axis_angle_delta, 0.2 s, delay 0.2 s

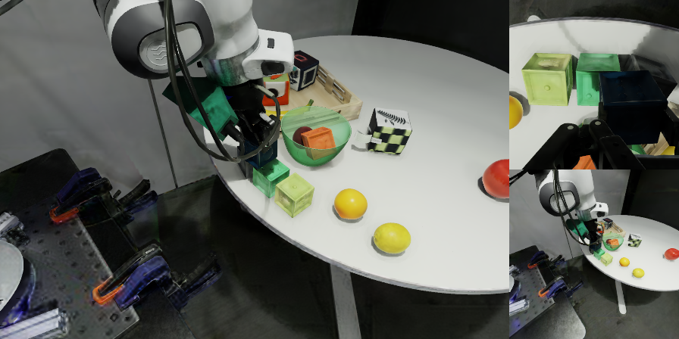R 475 -38 116, 25 0 -97, 1 100 0, 51. Camera 158 -384 511, 47 52 -71, 74 -67 1

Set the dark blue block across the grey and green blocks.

position: 1.1 0.1 -1.2; rotation: 0.09 -0.83 -0.56 1.5; gripper: 1.2
